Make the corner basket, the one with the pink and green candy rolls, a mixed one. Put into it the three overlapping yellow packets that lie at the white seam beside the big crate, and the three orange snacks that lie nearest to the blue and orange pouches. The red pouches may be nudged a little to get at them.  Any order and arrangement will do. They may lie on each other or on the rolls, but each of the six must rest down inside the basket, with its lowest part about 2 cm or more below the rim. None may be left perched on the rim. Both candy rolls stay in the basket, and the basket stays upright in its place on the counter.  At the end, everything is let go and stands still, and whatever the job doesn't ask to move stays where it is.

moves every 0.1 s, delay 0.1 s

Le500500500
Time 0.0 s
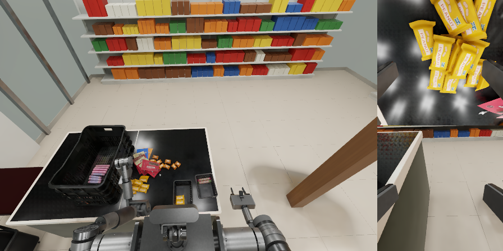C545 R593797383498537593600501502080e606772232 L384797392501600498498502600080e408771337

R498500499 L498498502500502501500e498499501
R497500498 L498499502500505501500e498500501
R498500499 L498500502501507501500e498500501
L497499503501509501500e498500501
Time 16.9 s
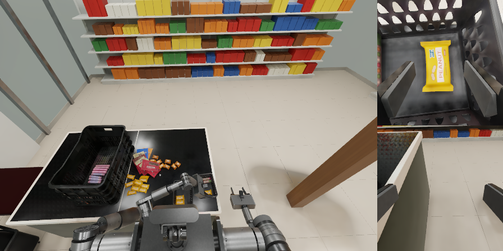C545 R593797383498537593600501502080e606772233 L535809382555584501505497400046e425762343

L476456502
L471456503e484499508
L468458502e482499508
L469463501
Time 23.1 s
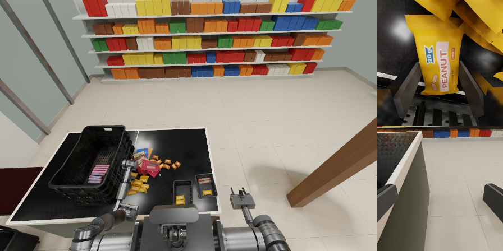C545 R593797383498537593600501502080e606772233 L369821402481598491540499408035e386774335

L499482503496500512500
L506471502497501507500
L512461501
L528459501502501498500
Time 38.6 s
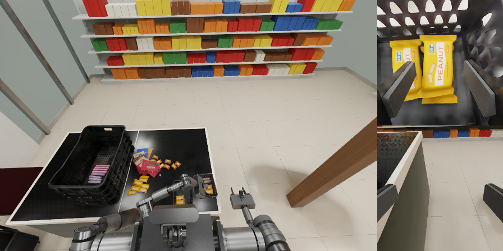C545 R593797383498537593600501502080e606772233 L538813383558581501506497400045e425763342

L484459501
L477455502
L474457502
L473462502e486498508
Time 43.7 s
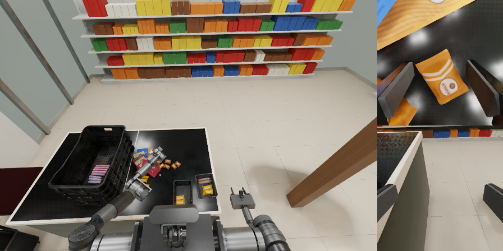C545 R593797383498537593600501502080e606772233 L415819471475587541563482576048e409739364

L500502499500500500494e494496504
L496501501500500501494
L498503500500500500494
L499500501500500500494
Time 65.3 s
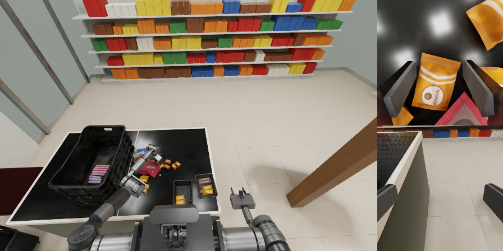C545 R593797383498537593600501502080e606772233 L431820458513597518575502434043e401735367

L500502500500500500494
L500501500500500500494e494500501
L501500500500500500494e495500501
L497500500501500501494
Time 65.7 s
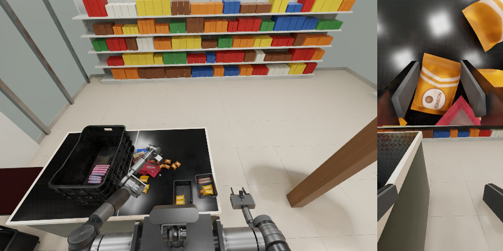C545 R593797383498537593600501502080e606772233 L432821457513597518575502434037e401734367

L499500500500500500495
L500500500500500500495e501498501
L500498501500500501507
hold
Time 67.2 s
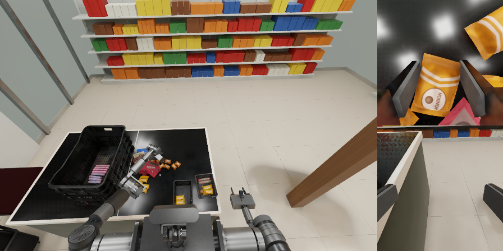C545 R593797383498537593600501502080e606772233 L433817460512597522575506434036e399736367

L506469498e488498502
L512463493e487499502
L524465484502503499500
L536469475502505497500
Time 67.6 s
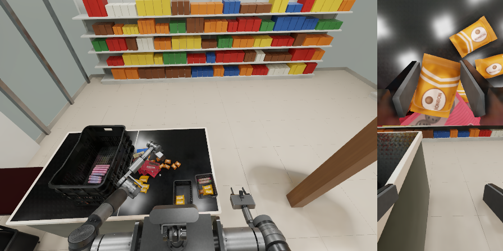C545 R593797383498537593600501502080e606772233 L437804458512597523574506434036e396737367

L546480468501509495500
L551489465501511494500
L552493463501512494500
L553495463501512494500e506511494
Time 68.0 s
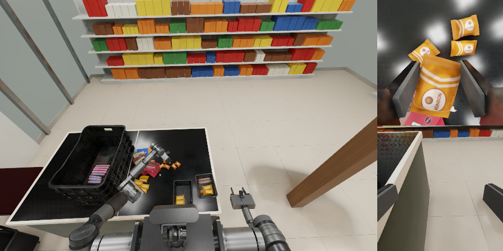C545 R593797383498537593600501502080e606772233 L456795445522595523566503425036e397743363

L553496462501512495500e506508495
L550497461501512495500
L550498460500512494500
L551499460500512494500
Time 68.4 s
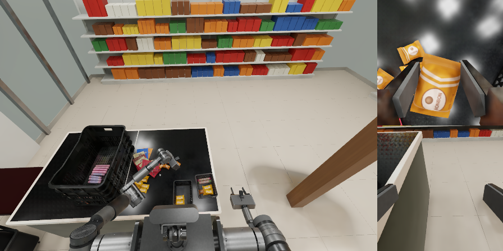C545 R593797383498537593600501502080e606772233 L479793430533592520551500414036e401748360

L552500460501512495500e513506494
L553500458501512494500e514505494
L549500460501512494500
L550500459501512495500
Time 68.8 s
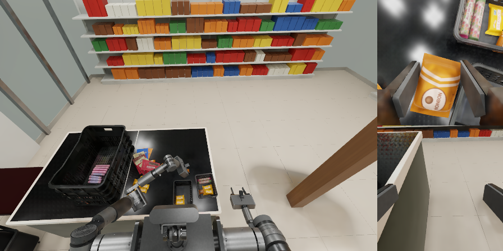C545 R593797383498537593600501502080e606772233 L501792414544588515535498406036e407752357

L548504461501511495500
L546508464501511495500
L539517471500507497500
L533524478499504498500
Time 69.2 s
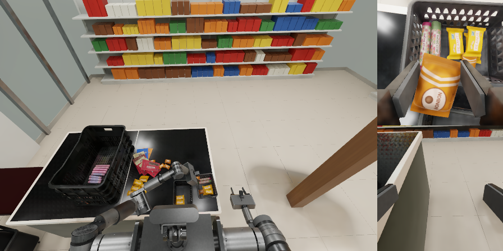C545 R593797383498537593600501502080e606772233 L522794399553584509520498402036e416755353

L524529485
L517530492
L511529495
L508525497
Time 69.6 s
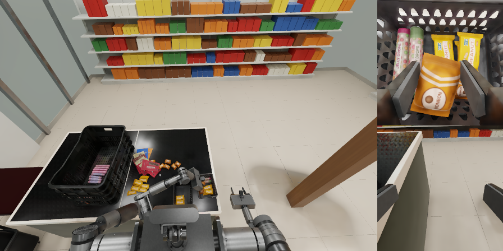C545 R593797383498537593600501502080e606772233 L531806395554584507517497401036e422757349

L505520499e509506490
L504516499e507504492
L503508498500499500514
L500502499500500501511
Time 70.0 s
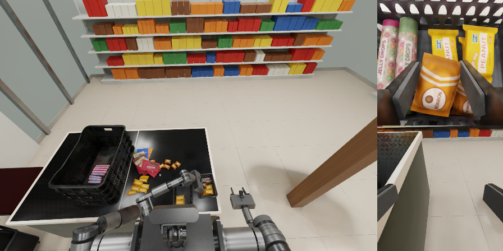C545 R593797383498537593600501502080e606772233 L534814395554584507517497402041e425759346

hold
hold
hold
hold
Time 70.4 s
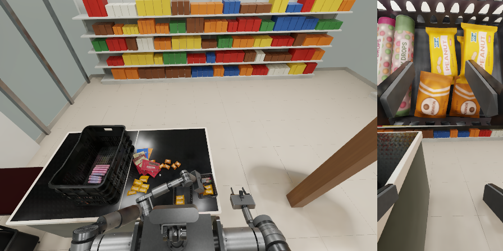C545 R593797383498537593600501502080e606772233 L534814394554584507517497402047e425759346

L495485500
L490470500
L482460502
L477453502
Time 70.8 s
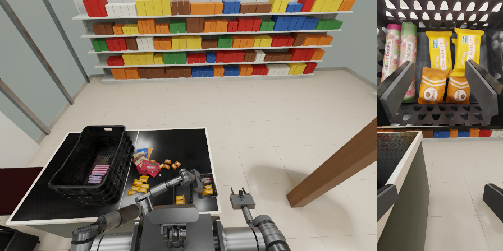C545 R593797383498537593600501502080e606772233 L531806393553584506516497401047e423758348

L473456503e482498509
L473460503e482497509
L485479502
L496494503
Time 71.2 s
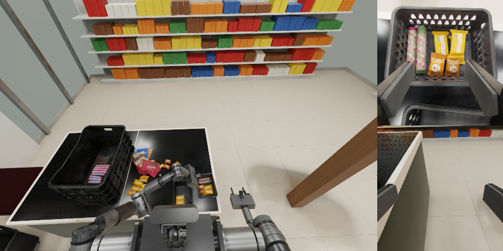C545 R593797383498537593600501502080e606772233 L521789393553584506516497401047e417757351

hold
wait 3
L494503510500496501500e497500501
L477510537498487503500e493496505
L452517570496475507500e488491511
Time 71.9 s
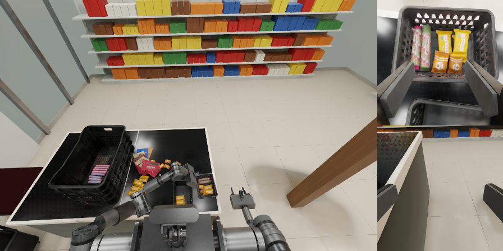C545 R593797383498537593600501502080e606772233 L518789397552585508522496402047e415755353

L425521595495464510500e484484516
L402520604494458510500e480480519
L382518600494454509500e477477519
L371514587493452508500e477476519
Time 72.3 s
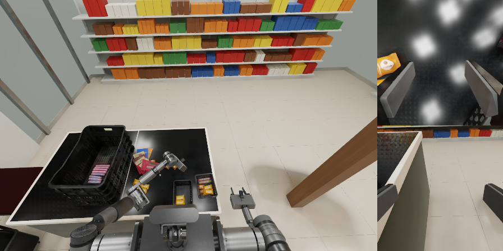C545 R593797383498537593600501502080e606772233 L482799435531592524571494430047e408749359

L370511568493454507500e478474518
L380508547493458506500e480474516
L400504528494465504500e483478512
L425503514496474503500e487483508
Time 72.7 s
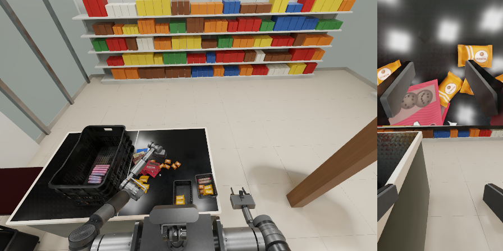C545 R593797383498537593600501502080e606772233 L429804459505597525599498489047e399740365

L457501507498485501500e492490505
L484500502499495500500e497495502
L497499501
hold
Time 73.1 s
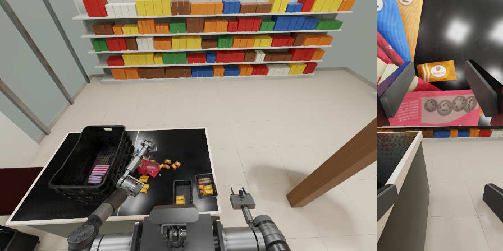C545 R593797383498537593600501502080e606772233 L413805461499598522600499509047e396736367

hold
hold
hold
L500506497499497500461
L500511495499494500461
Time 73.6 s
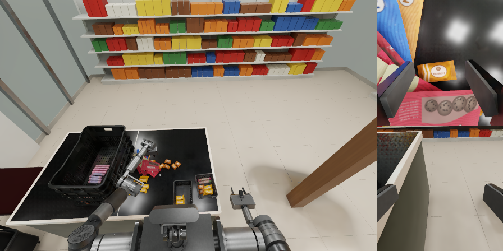C545 R593797383498537593600501502080e606772233 L413805461498598522599499510037e396736367

L501513494500495500481
L501514494500495500500
L500514496499497500500
L500513497e495501500
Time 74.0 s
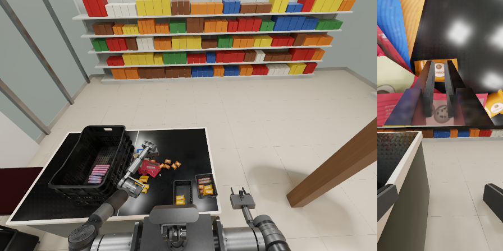C545 R593797383498537593600501502080e606772233 L413810460496598521598500518008e396738365

L500509499e493501501
L498507500
L499504500
hold
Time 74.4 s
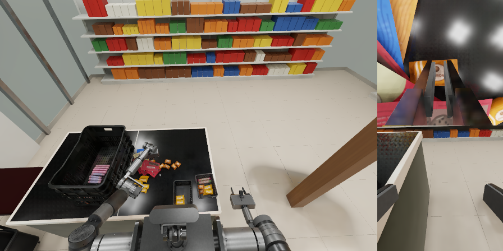C545 R593797383498537593600501502080e606772233 L413813459497598521598500518008e396738366

hold
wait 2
L500502500
L500504500
L501502501501501500500
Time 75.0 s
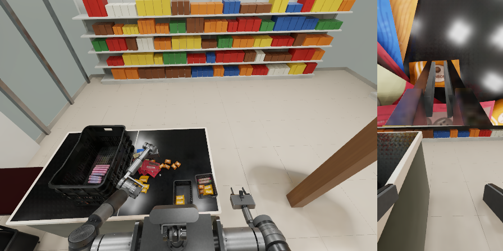C545 R593797383498537593600501502080e606772233 L413814459496598521598500518008e396738366

L502500503
L504501505501503500500
L506500507501505500500
L509499508501506500500
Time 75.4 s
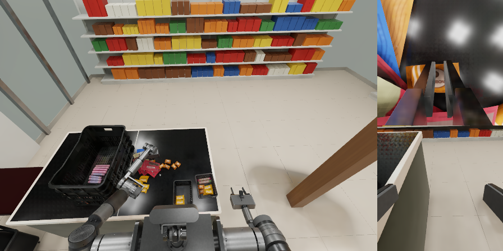C545 R593797383498537593600501502080e606772233 L414816461497597522599499515008e396738366

L511498509502507500500e503487506
L510498510503507500500e502489505
L508499510502507501500
L505496505501503501506
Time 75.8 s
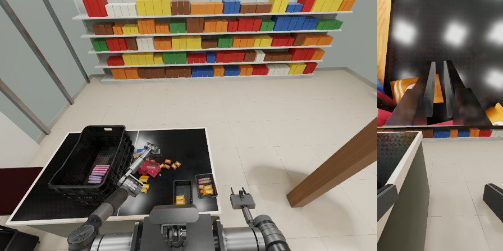C545 R593797383498537593600501502080e606772233 L418815465500597526600499505008e398734368

L502491501500500500506
L500492499500500500528
L499492499500500500527
L500496498500501500531
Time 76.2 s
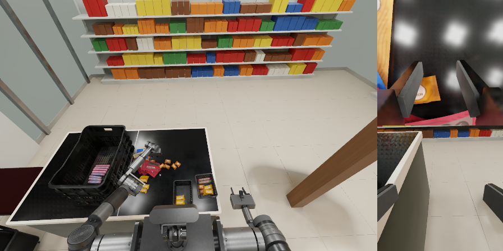C545 R593797383498537593600501502080e606772233 L420812465500597526600499503036e398732368

L500498498500500500523
L500500499500500500506e493500501
Le493499501
L496500501
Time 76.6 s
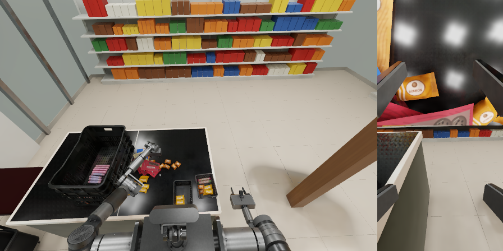C545 R593797383498537593600501502080e606772233 L420811465500597526600499502063e397733368

hold
hold
hold
hold
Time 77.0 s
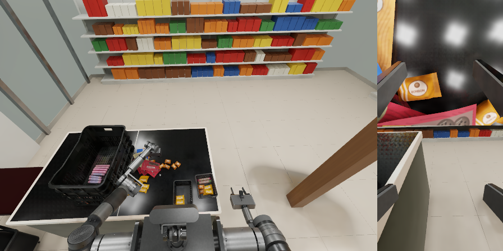C545 R593797383498537593600501502080e606772233 L419811465500597526600500502063e396733368

L498500498500498500460
L496500496499497500460
L493502494498496500464
L490502493498494500480
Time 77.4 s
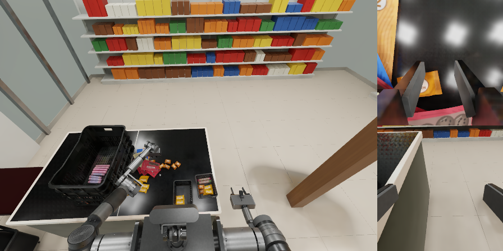C545 R593797383498537593600501502080e606772233 L418811464499597525600499505021e395734368

L489504491498493499495
L489505491498493500500
L491507493499495500500
L494507495499497500500
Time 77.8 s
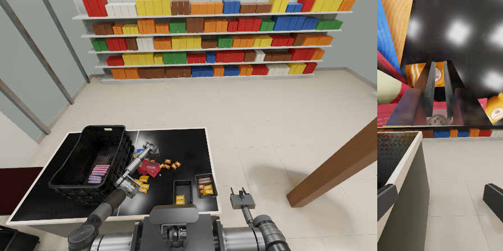C545 R593797383498537593600501502080e606772233 L414812460497597522599499515008e393736367

L495508496e494500500
L498506499e495499501
L498504500
L500502500
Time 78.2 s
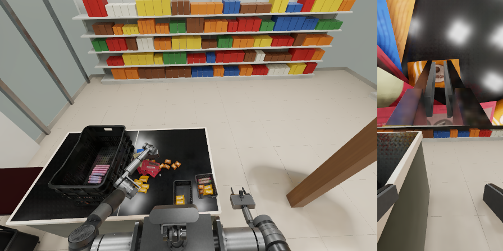C545 R593797383498537593600501502080e606772233 L413815459497598522598499517007e391737367

L502501502500501500500
L504500504500502500500
L503499503
hold
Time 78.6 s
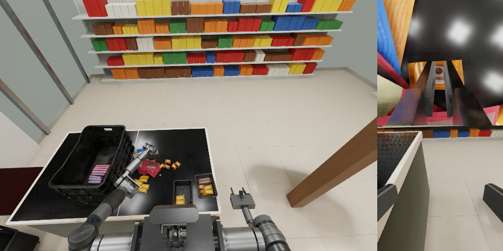C545 R593797383498537593600501502080e606772233 L413816460497598521599500516007e392736367

hold
hold
L503500502501502500500
L505500505501504500500
L508501507502505500500
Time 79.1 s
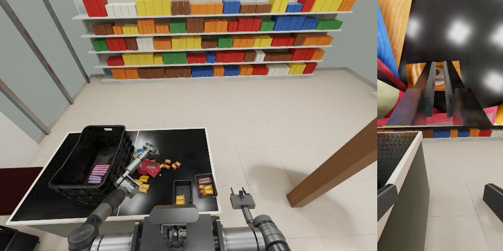C545 R593797383498537593600501502080e606772233 L414816461497597522599500514007e393735367

L511499510503506500500
L511500509502507500500
L509500508501506500500
L506494505501503500500
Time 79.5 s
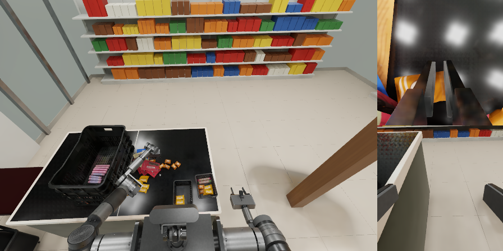C545 R593797383498537593600501502080e606772233 L418816465499597525600499504007e396733368

L503489502
L500491500500500500533
L499491499500500500533
L499495498500500500537
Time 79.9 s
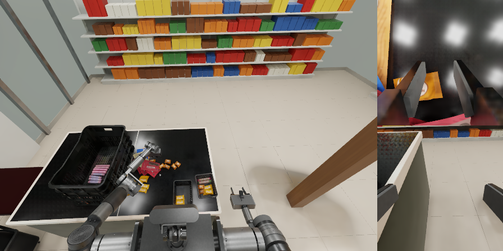C545 R593797383498537593600501502080e606772233 L420812465500597526600499502033e397731369

L499498498500500500523
L499500498500500500505e491502500
Le493500501
L497500501
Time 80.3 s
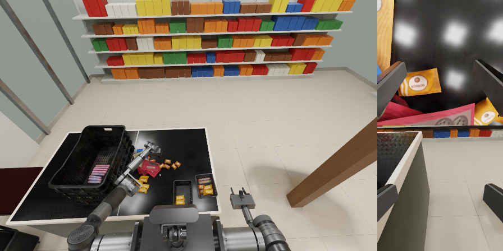C545 R593797383498537593600501502080e606772233 L420811464500597526600499502063e394732369

hold
hold
hold
L497500498500498500460
L495500496499496500460
